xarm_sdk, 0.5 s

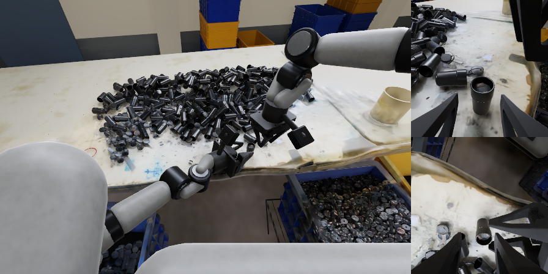R 461 -109 561, -1 1 -100, -49 87 1, 33. L 481 -63 501, 53 -83 -17, -84 -54 0, 44. Base. Camera 65 58 972, 71 0 -71, 0 -100 0
right.set_servo_cartesian([460.8, -109.0, 560.8, 179.2, -0.1, -150.4])
right.set_gripper_position(316)
left.set_servo_cartesian([481.5, -63.1, 501.4, 178.4, -80.2, -55.8])
left.set_gripper_position(418)
base.move(0.0, 0.0, 0.0)

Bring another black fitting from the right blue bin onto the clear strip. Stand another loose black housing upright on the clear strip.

right.set_servo_cartesian([379.6, -212.8, 533.6, 179.7, -0.3, -167.4])
right.set_gripper_position(315)
left.set_servo_cartesian([484.4, -47.0, 529.5, 183.3, -54.6, -72.3])
left.set_gripper_position(431)
base.move(-0.2, 0.0, 0.0)
